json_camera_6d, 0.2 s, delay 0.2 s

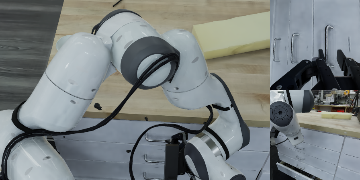R 110 183 1384, -41 -16 90, 5 -99 -15, 29. Camera 1298, 0 -62 -79
{"arm": {"position": [0.110, 0.183, 1.384], "rotation": [-0.909, 0.020, -0.416, 0.047, -0.987, -0.150], "gripper": 0.029}}

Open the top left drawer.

{"arm": {"position": [0.101, 0.177, 1.407], "rotation": [-0.909, 0.020, -0.417, 0.048, -0.987, -0.152], "gripper": 0.028}}
